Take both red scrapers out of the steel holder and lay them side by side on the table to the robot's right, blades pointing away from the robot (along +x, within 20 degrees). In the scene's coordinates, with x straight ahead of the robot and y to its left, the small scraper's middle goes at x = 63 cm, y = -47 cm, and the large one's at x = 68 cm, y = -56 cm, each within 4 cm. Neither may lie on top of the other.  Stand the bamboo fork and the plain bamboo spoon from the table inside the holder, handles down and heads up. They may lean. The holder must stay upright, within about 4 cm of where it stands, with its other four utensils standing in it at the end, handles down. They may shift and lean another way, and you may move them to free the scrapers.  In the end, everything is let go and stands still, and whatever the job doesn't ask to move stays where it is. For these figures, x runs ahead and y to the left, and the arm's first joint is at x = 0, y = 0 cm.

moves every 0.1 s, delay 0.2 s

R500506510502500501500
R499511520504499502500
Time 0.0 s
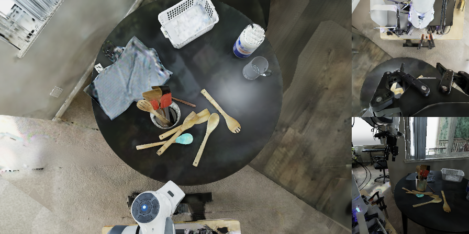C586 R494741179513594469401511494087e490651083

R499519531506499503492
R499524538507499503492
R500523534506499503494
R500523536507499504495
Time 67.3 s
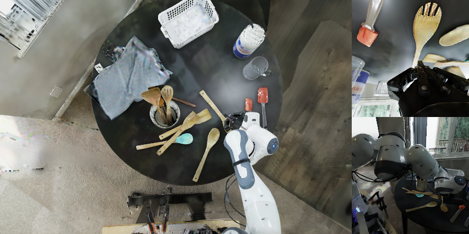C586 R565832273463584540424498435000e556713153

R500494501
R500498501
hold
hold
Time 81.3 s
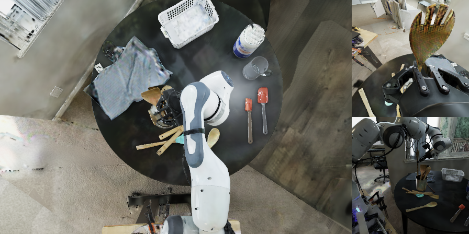C586 R479764266426558468458498591023e516694175

R500555505499502497490
R501547506499502497490
R502552506499502497490
R502556506500502496490
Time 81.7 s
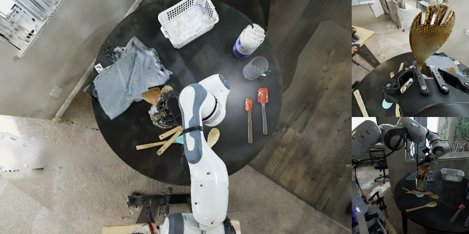C586 R478774266425558468460498591023e516697176

R503548506500501496490
R502549505500501495490
R502547504500501495490
R502543505501501494490
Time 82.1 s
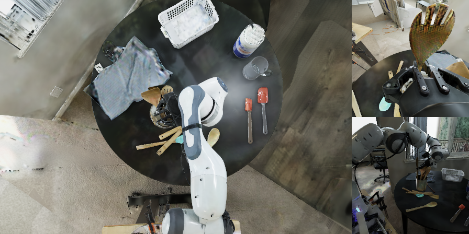C586 R477784266424557468460498592023e516701178

R501541503502501491490
R501539501504501489490
R501533499503500490490
R502529496503500489490
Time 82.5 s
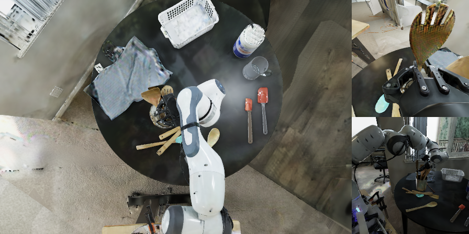C586 R476792267425559470461497592023e516703179

R504525494503500488490
R506523493503500487490
R506520493502499488490
R506520492502499488490
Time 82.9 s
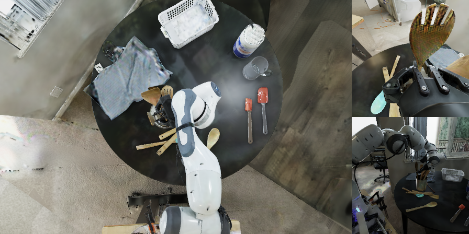C586 R474797268427563473462495592023e514702178

R506522493502499488490
R506523493503499489490
R506520493502499490490
R507517494501499491490
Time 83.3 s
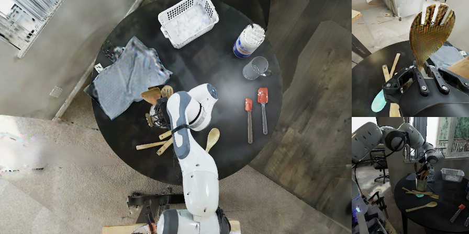C586 R474799267430567475462494592023e513699178

R508514495500499492490
R508514495500499493490
R507514496500499493518
R507514496500499493518
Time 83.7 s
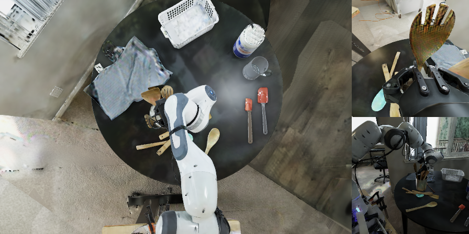C586 R474800266431569476462494592023e512697177

R505512497500500494519
R503507499500500496511
R502503500
hold
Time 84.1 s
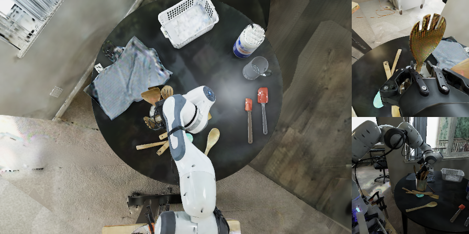C586 R475804265435572476461495592041e511696177

hold
hold
hold
hold
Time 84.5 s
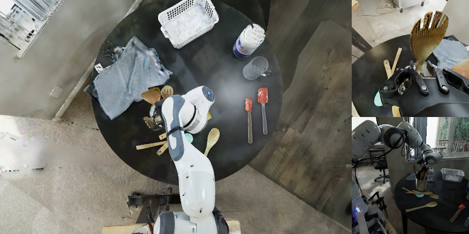C586 R476804265436573476460496592042e511696177

hold
hold
hold
hold
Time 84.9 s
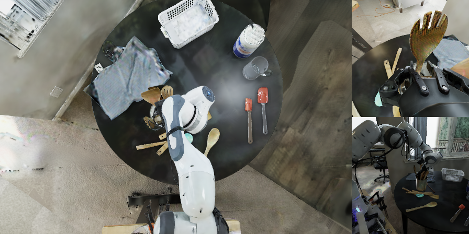C586 R476804265436573476461496592042e511696177

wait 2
R506492503
R513484506
R526471509
R536459512
R544461504499496501500
R547468496499494500500
R545478490500492500500
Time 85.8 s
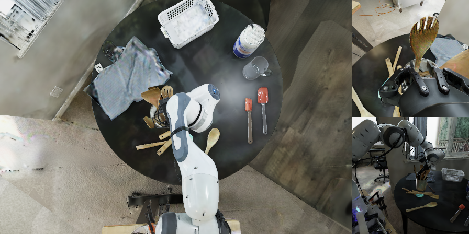C586 R482797267437574477461496592042e513695176

R541491482501490500500
R538500475501488500500
R536505470501486500500
R525504476501489501500
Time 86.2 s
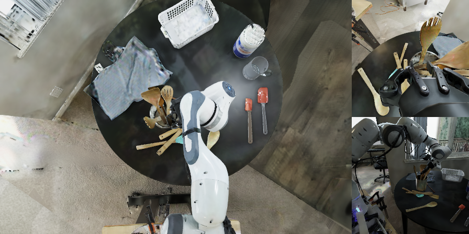C586 R496791264440575473456497590042e516694174

R524504473501489501500
R526505469501488501500
R530506463501486501500
R523503470501489501500
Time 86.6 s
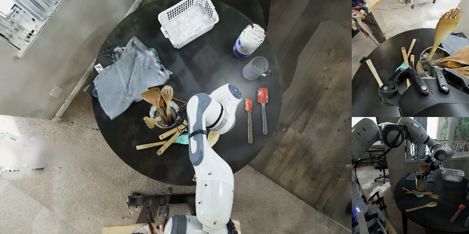C586 R505794258444576468448497585042e519694173

R524503469501489501500
R526503467501488501500
R530505463501487501500
R522502471501490501500
